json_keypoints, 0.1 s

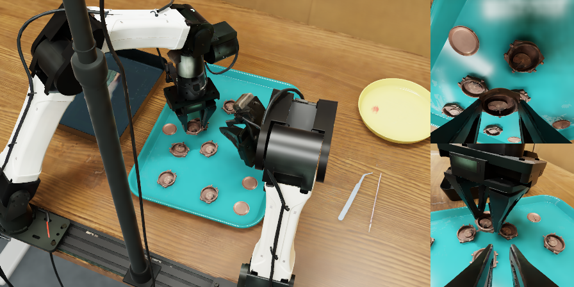R 326 -58 78, 25 91 -32, 97 -25 5, 14. L 324 19 59, -16 -8 -98, 68 -73 -5, 37. Camera -343 -303 999, 55 22 -81, 38 -93 0
{"right": {"points": [295.0, -167.3, 116.9, 309.2, -53.5, 77.7, 341.9, -62.1, 79.3]}, "left": {"points": [343.9, 28.3, 176.6, 343.7, -1.9, 57.0, 305.1, 39.6, 60.1]}}

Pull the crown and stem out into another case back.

{"right": {"points": [286.0, -151.8, 105.7, 299.0, -37.2, 68.8, 331.4, -46.0, 68.1]}, "left": {"points": [337.6, 33.3, 193.5, 343.8, 4.3, 75.1, 305.1, 28.2, 75.9]}}
